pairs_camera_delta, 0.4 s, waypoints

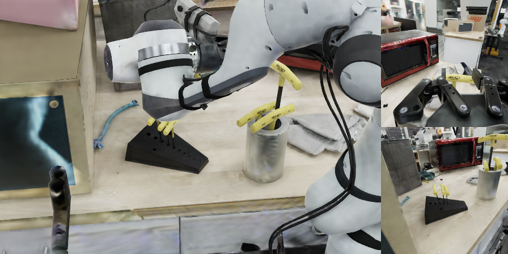R 142 -166 1253, 87 -14 47, 47 53 -71, 53. Camera 996, 0 -79 -61

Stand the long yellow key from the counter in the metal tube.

position x=-1 y=-7 z=-12 rotation rx=-0.1 ry=+1.2 rz=+0.7 grip=-1
